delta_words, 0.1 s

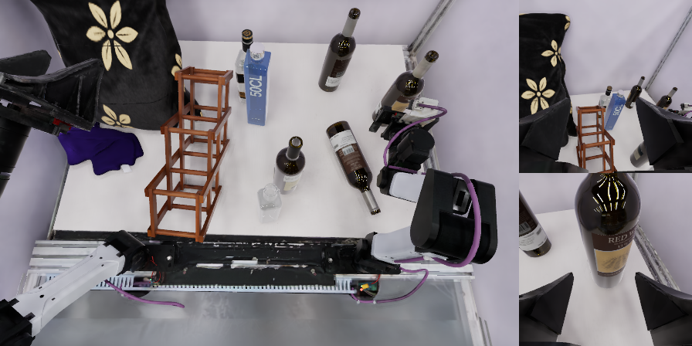R 391 704 422, 24 12 96, 97 0 -24, 84. L -239 283 243, 30 -19 94, 92 -21 -34, 84. Camera 830, 0 94 33, 100 0 0

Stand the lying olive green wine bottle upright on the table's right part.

R left 22 down 36 near 62 tipnear 16 ccw 6 open 1 L right 0
